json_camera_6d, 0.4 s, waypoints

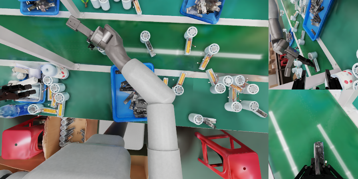R -251 -278 691, -49 -28 83, 52 -85 2, 8. L -439 1 490, 84 -25 49, -37 40 84, 45. Camera 726, -2 -3 -100
{"right": {"position": [-0.251, -0.278, 0.691], "rotation": [-0.696, -0.445, -0.563, 0.524, -0.851, 0.025], "gripper": 0.008}, "left": {"position": [-0.439, 0.001, 0.490], "rotation": [0.400, 0.884, -0.241, -0.373, 0.397, 0.839], "gripper": 0.045}}

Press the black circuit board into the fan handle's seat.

{"right": {"position": [-0.217, -0.263, 0.650], "rotation": [-0.715, -0.455, -0.531, 0.527, -0.850, 0.020], "gripper": 0.070}, "left": {"position": [-0.439, 0.001, 0.490], "rotation": [0.401, 0.884, -0.240, -0.372, 0.396, 0.840], "gripper": 0.046}}
